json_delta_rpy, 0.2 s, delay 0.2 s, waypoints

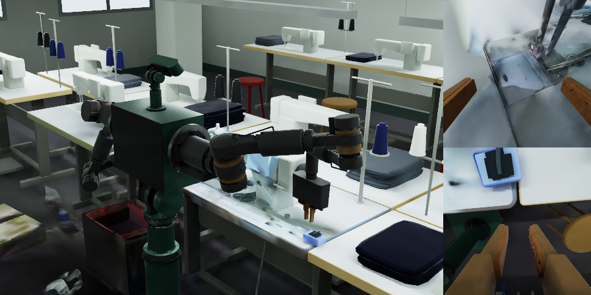R 329 -432 130, 1 0 -100, -9 -100 0, 17. L 486 361 31, 75 -33 -57, -40 -92 0, 72. Camera -1000 -1555 982, 61 72 -33, 77 -64 0

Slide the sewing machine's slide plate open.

{"right": {"rotation": {"roll": -0.1, "pitch": 0.1, "yaw": -0.9}, "grip": 0.23}, "left": {"position": {"x": 1.0, "y": -1.0, "z": -2.1}, "rotation": {"roll": 0.2, "pitch": -0.2, "yaw": -0.4}, "grip": 0.44}}
